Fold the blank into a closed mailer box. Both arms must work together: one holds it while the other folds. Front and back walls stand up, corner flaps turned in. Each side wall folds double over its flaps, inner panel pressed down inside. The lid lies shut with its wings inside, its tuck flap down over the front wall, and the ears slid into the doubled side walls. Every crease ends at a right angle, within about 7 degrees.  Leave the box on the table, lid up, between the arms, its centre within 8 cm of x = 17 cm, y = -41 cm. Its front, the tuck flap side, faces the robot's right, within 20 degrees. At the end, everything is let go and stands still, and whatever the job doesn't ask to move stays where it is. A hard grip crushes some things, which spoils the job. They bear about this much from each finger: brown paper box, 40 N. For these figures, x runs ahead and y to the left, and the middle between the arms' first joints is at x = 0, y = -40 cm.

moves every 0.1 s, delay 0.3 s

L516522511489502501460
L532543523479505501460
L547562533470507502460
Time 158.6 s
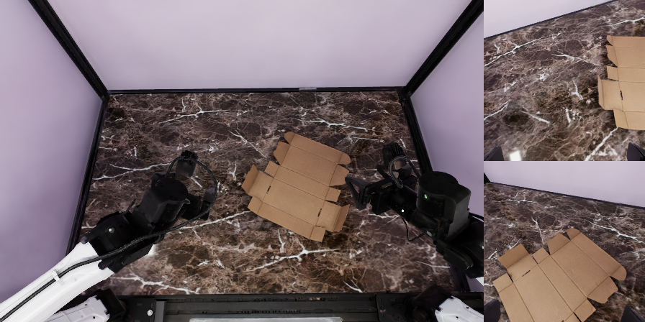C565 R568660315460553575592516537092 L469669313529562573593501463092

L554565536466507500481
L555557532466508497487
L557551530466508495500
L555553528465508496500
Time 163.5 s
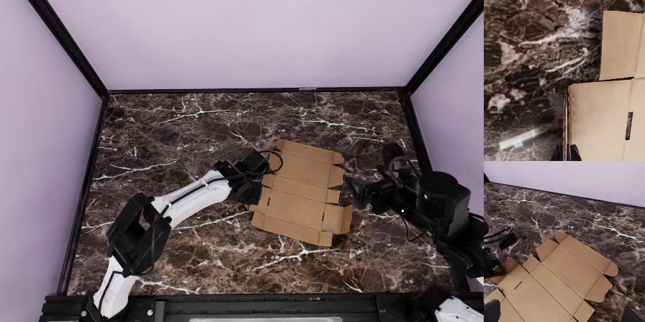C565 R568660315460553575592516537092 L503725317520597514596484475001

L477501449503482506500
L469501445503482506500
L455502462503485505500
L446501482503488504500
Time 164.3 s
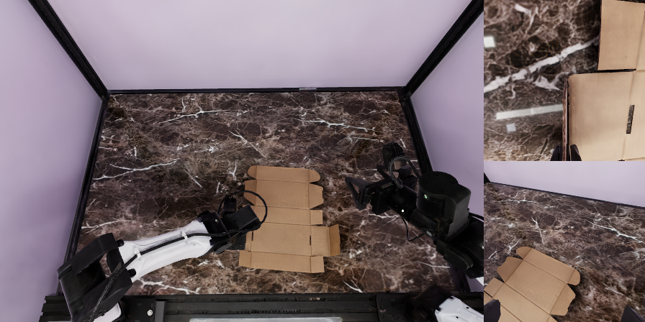C565 R568660315460553575592516537092 L486724289511598517599490495001

L492506503502500504515
L493507500502501504500
L492508499501500505500
L492508499501500505500
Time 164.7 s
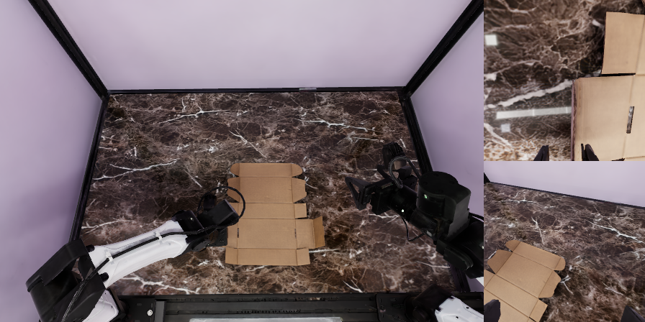C565 R568660315460553575592516537092 L478722292512597520599488500023

L492507499501500505500
L493507498500500504500
L493479492
L493451486
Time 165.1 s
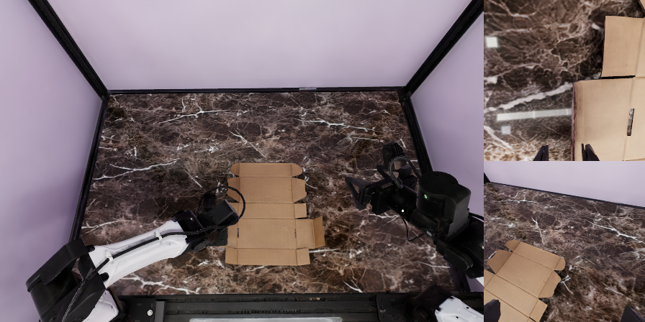C565 R568660315460553575592516537092 L477723292510597521599490500023

L509452487503518499521
L527458492507535495521
R490527505485499505460 L538478495510550493514
R480554510470498510460 L544493495510558494500
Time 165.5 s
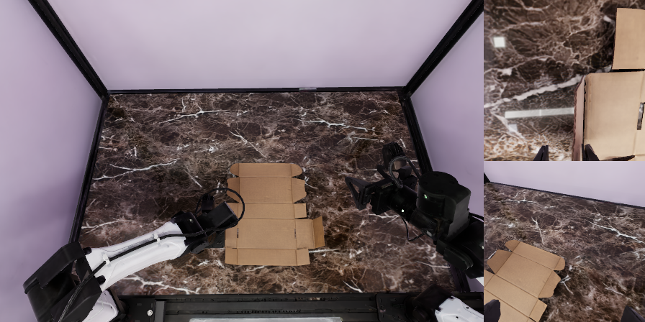C565 R568660315460553575592516537092 L475717289508597521600493497030

R471578514457497514460 L552495497511562491500
R466587513451496517474 L555497496511565491500
R462580510450495521480 L557499494511567491500
R460566509453496524492 L558498494511568490500
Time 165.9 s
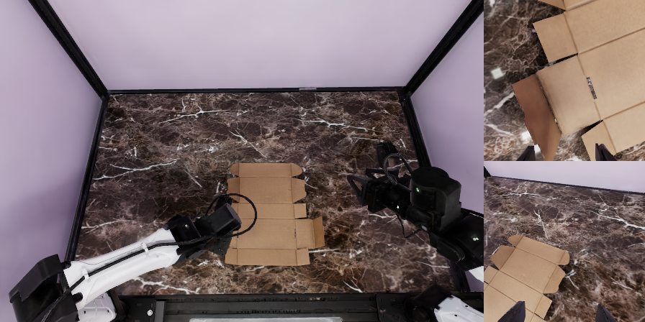C565 R566673318458566563591527532049 L484712289523594524587491451043

R457560512454497525500 L563492495512568487500
R457563511453496525500 L566487496512569484500
R467540503466497520500 L551485497509551486500
R479513497479498514500 L535486496505533489500
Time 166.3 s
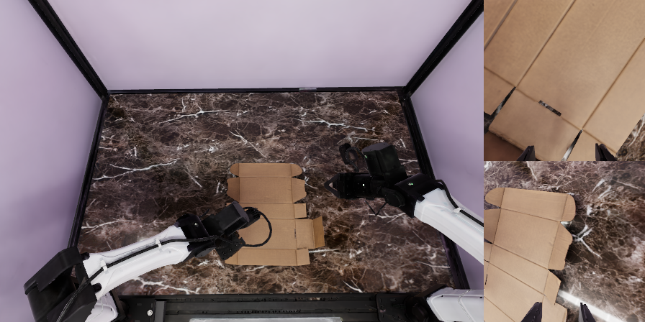C565 R557704324448582522585551512029 L495716287536593512543495410043

R488488493491499510500 L520487496502518491500
R490479498497499508500 L515488497499510492500
R492482499499499506500 L514488499498506493500
R494484499499499505500 L514488500498504493500
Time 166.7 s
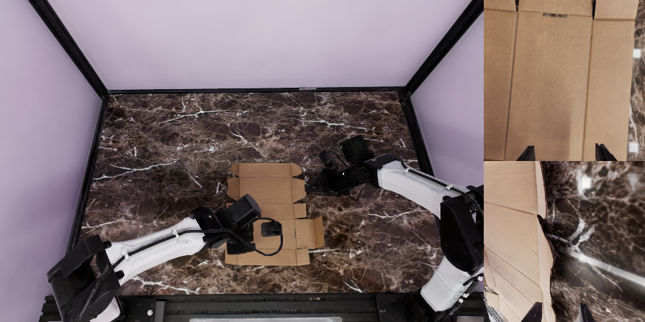C565 R551719325438579498579562496029 L504715287544590503505501400043

R496486500500499504500 L513490501498502494500
R498488500 L509494500498501496500
R498492500 L504499500
R500496500
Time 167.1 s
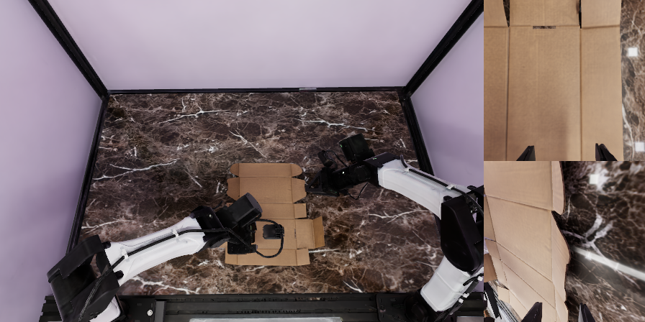C565 R549716325435576496576565495029 L507713286548588500499500400043

hold
R501502500
R501502501 L499499502
R501502501 L499499502
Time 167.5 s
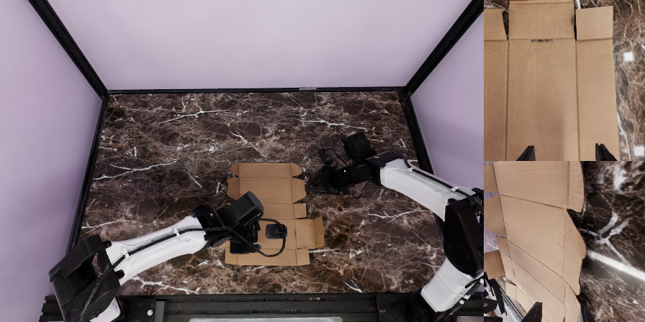C565 R549714324434575497575566496029 L508713286550587498498498400043

R501502501
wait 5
R495517508 L502514504
R490532516500501499500 L505528509
R488535516 L509540513
R489535511 L509548514501501500500
R491527505 L507537509
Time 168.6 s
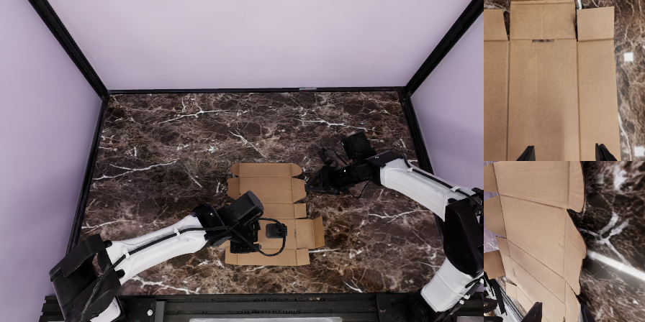C565 R548715326433575497575566496029 L509714287550587498499499400043

R489520504 L506525505502502498500
R491518501 L503516501502502498500
R494517499 L500517498501502499500
R497515498 L497517496
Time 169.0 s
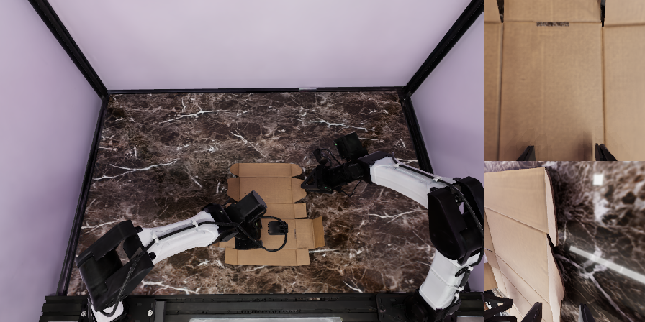C565 R546722329433574498574567495029 L511726291548587498500498400043

R498514498 L494516494
R499514497 L493513494
R499514497 L492513493499502502500
R499513496 L492512493499502502500
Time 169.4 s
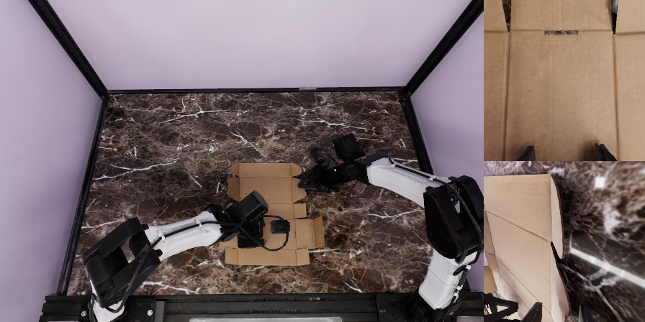C565 R545722330433574498574567496029 L513727292551586500500500400043

R500510496 L492512493499502502500
R501509496 L491512493499502503500
R502508495 L491512493499502504500
R503508494497500499500 L490512493499501504500
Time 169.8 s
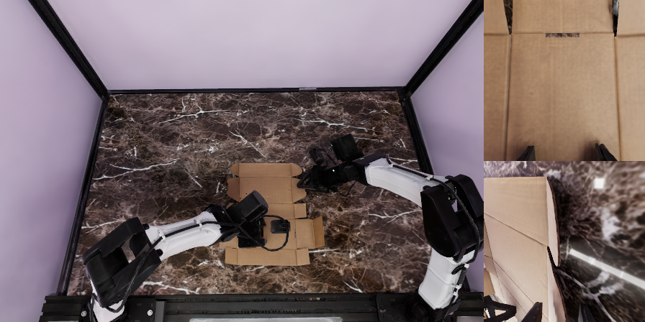C565 R544724330433574499574567496029 L513728292552585500500500400043

R503508494497500498500 L490512493499501504500
R503508494497500498500 L490512493499501504500
R503508494497500498500 L490512494499501505500
R503508494497500498500 L489512494499500505500
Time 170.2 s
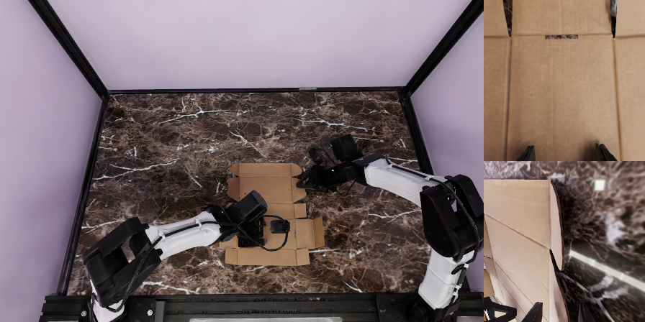C565 R544724330433574499574567497029 L514728292553585500499500400043

R503508494497500498500 L489512494499500505500
R503508494497500498500 L489512494499500505500
R498503494497500498500 L493512497499500505500
R491499495497500498500 L496512500499500505500
R485498495497500498500 L496512500499500505500
R480498495497500498500 L496512499499500505500
R485499496497500498487 L495512498499500506500
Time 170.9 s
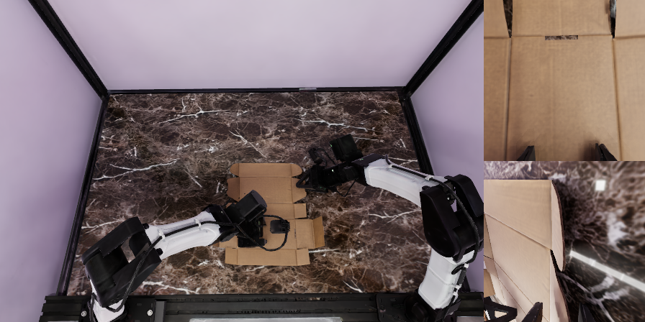C565 R544724330432574500574568497029 L514728292554584499499500400043

R493501499498500499487 L495512498499500506500
R500501501498501499481 L494512498499500506500
R503499502499501500489 L494512499499500506500
R504498503499501500494 L493512498499500505500
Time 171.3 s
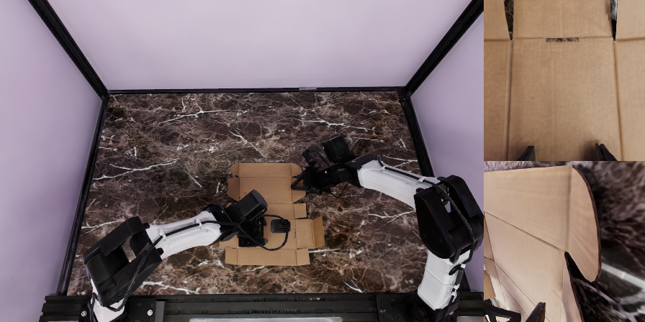C565 R539725328434575498575566496016 L514728293554584499499500400043

R507499502 L493512498499500505500
R507493501506501499500 L493512497499500505500
R507487500512501499500 L493512497499500505500
R507481498519501498500 L493512497499500505500
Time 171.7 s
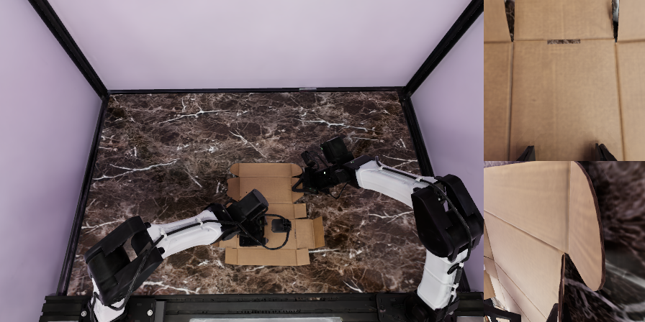C565 R538725328433574497574567496002 L515728293554584499498500400043

R507473498524502497500 L493512497499500505500
R505469496528501497500 L492511497499500505500
R502466495530500498500 L491511497499499505500
R500463495531499500500 L491511497499499505500
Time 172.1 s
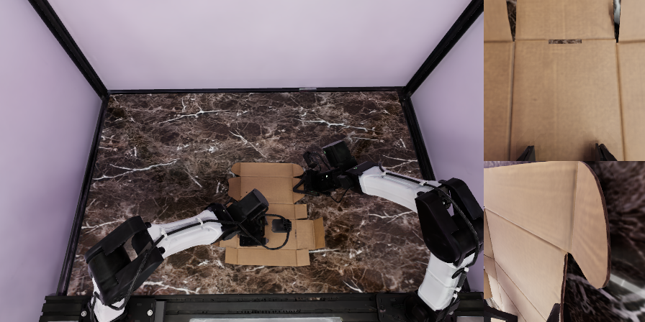C565 R540724327433574507574567503002 L515728293554584499498500400043

R498461495532498500500 L491511498499498505500
R496459495532498501500 L491511498499498505500
R494458494533497502500 L491511498499498505500
R493457494533497503500 L490511498499498505500
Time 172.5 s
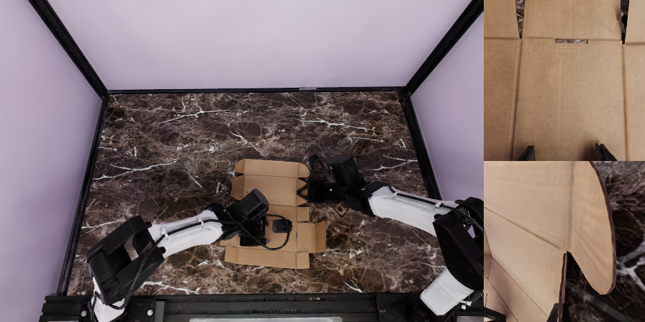C565 R542720323437573527578561518002 L515728293554584498497500400043

R492457493533497504500 L490511498499498505500
R492459493529497504500 L490511498499498505500
R491460492526496504500 L490511498499498506500
R490463493518496505500 L490511498499498506500
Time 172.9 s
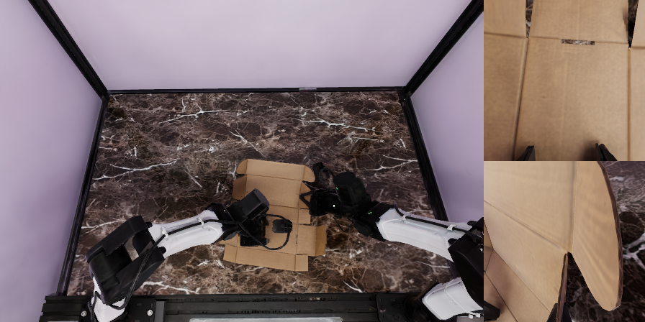C565 R543716318439566544579552533001 L516728293555584498496500400043

R491466493511496505500 L490511499499498506500
R490470493504496505500 L490510499499498505500
R491472492499496506500 L490510499499498505500
R491475490496496506500 L490510499499498505500
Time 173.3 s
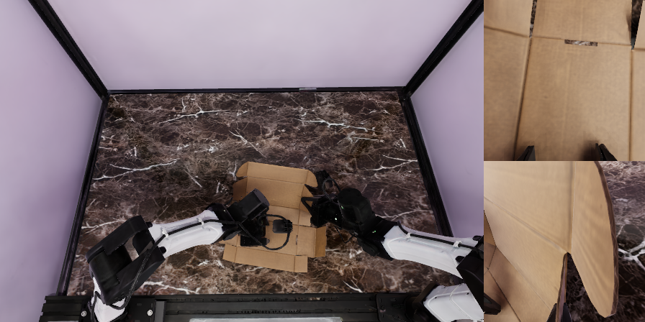C565 R543713315440558554580545541001 L516728292555584498496500400043

R491478489493496506500 L490510499499498505500
R490482489488496506500 L490510498499498505500
R490485489483496506500 L490510498499498506500
R490486489485496506500 L490510498499498506500
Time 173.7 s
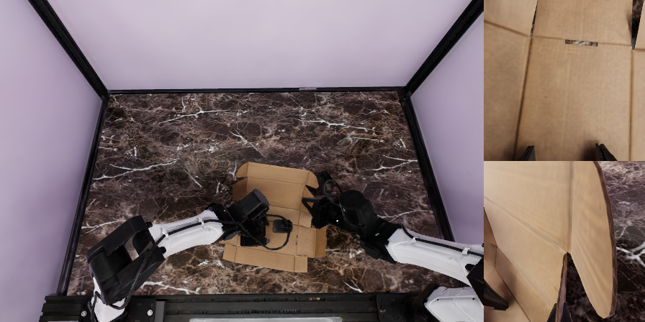C565 R543710314439559554580545540001 L516728292555584498496500400043

R490486489488495506500 L490510499499498506500
R490486488492494506500 L490510499499498506500
R490486488494494506500 L490510499499498506500
R489486488494494506500 L490510499499498505500
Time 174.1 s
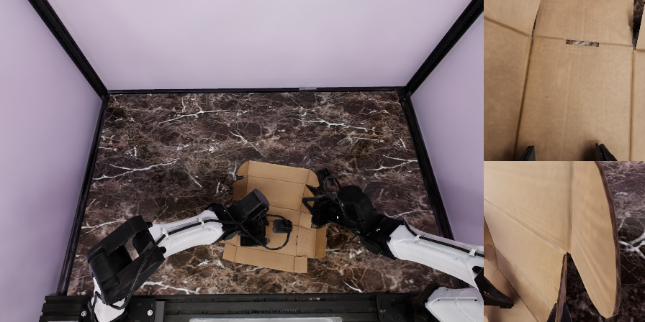C565 R543710314441564550581548534001 L516728292555584498496500400043

R490486488494494506500 L490510499499498505500
R490487489495494506500 L490510499499498505500
R490490491496494506500 L490510499499498505500
R491492494498494505500 L490510498499498505500
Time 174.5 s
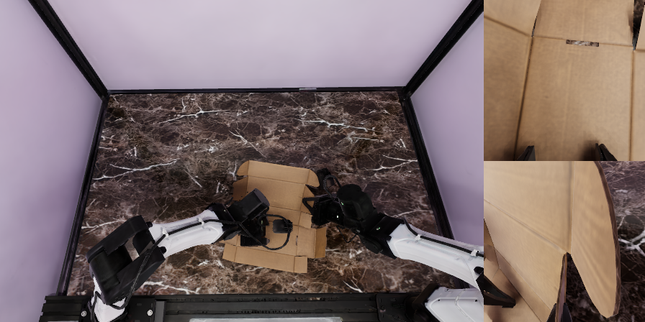C565 R543709313441565548580550533001 L516728292555584498496500400043

R491494496500495504500 L490510498499498505500
R491495497501496503500 L490510498499498505500
R492495498501496503500 L490510499499498505500
R492495498501496503500 L490510499499498505500
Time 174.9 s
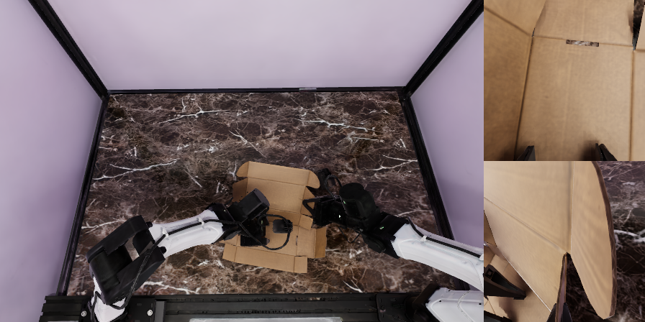C565 R542708312438565544579553532001 L516728292555584498496500400043

R492495498501496503500 L490510498499498505500
R492495498502497503500 L490510498499498505500
R492495498502497502500 L490510498499498505500
R492495498502497502500 L490510499499498505500
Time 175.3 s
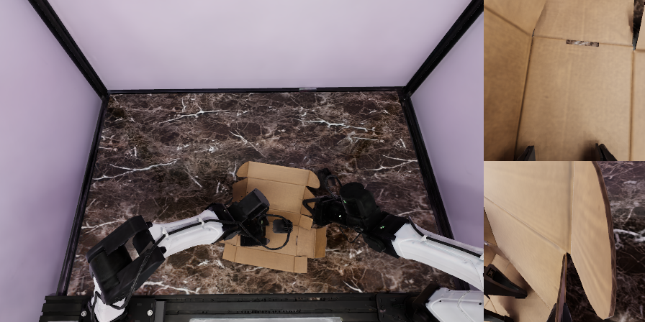C565 R542708312438565544578553532001 L516728292555584498496500400043

R492495498502497502500 L490511498499498505500
R492495498502497502500 L490511498499498505500
R492495498502497502500 L490510498499498505500
R492495498502497502500 L490511499499498506500
R492495498502497502500 L493494495499498506500
R492495498502497502500 L497478492499498505500
R493495499502497502500 L496478491503509508500
R496497502 L497479490506521509500
R502498508503502500500 L499480490509533509500
R509499516505506498500 L502481492511540508500
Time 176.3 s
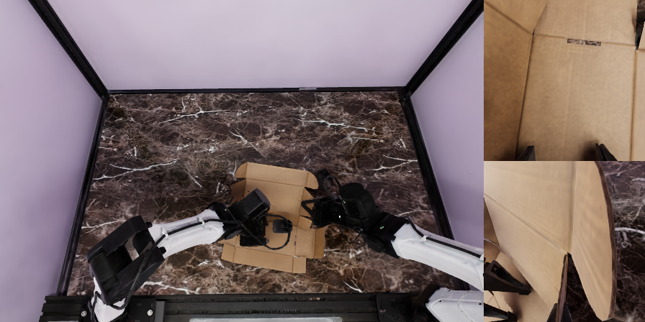C565 R540707309434564540575556535002 L514728292549587497497499400043

R511499518505508497500 L502484491512543508500
R510500517505508497500 L500485489512545509500
R509500515505507497500 L499484489512546509500
R508500513504506497500 L499483490511546509500
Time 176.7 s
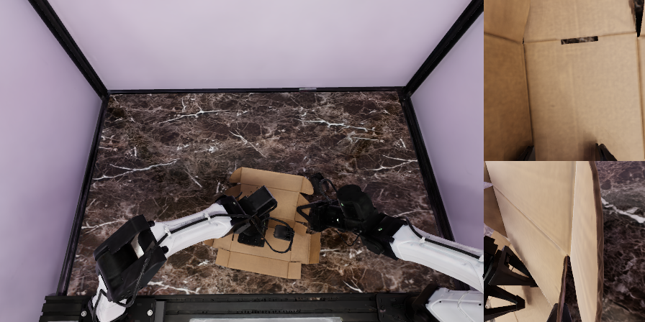C565 R538707306430563535572559537001 L512726291536593491467504406043

R506499510503504498500 L498483491511546509500
R503499506502503499500 L498483492511545509500
R501499503 L497483492511545509500
L497483492511545509500
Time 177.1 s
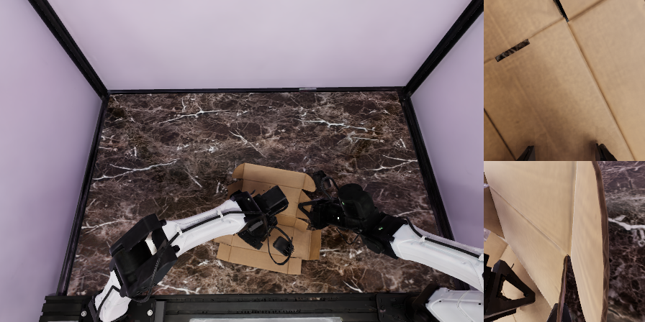C565 R539707310433563540575556535001 L512726291521597489431506428043

L497483493511545509500
R499500498 L497483493511545510500
R499500498 L498487495508534507536
R499500498 L499491496505522503536
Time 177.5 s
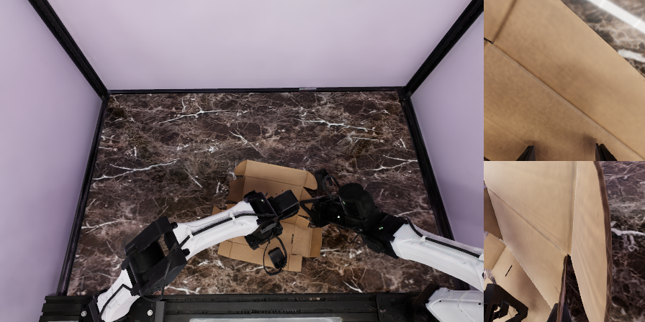C565 R540707311435563542576555535001 L511725290506600493408502462043

L500495498502511500523
L502497499501506498500
L502497498500503498500
L502496498500502498500
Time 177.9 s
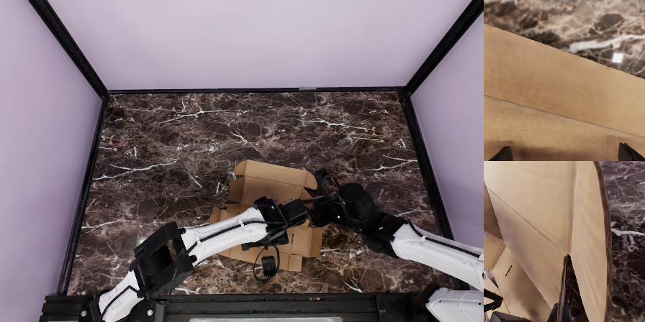C565 R540707311435563542576555535001 L510726289497600498401497487079

L503493498500501497500
L504491498501501497500
L504491498501501497500
L504491498501501496500
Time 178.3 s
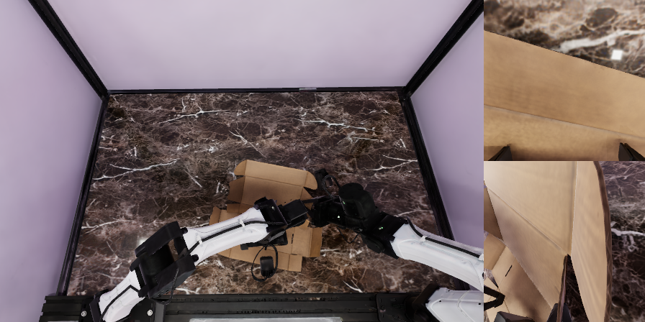C565 R540707311435563542576555535001 L510727289496600498401495489079

L504491498500501496500
L504491498500501497500
L504491498500501497500
L504491498
L504491498
L504492498
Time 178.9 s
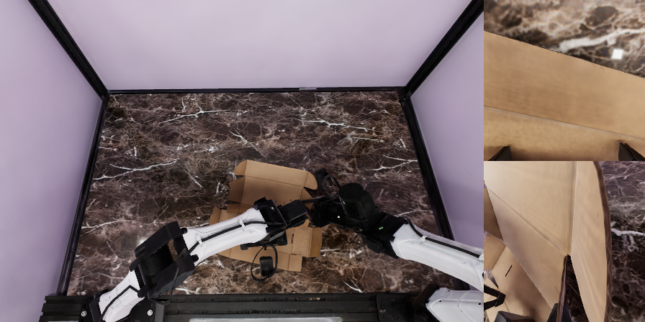C565 R540707311435563542576555535001 L510727289496600498401496490079

L504492498
L503494499
L501497500
hold
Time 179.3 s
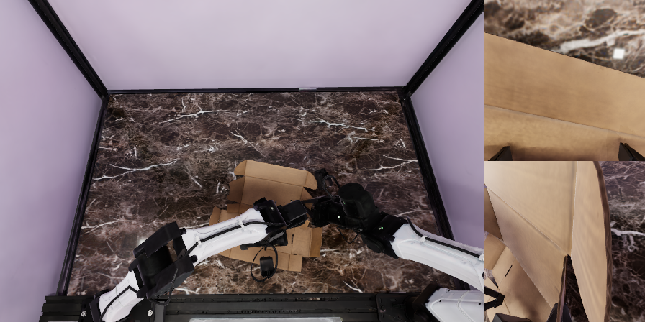C565 R540707311435563542576555535001 L510726289497600499401497490079

hold
hold
L494505505500502500500
L487509510500504500500
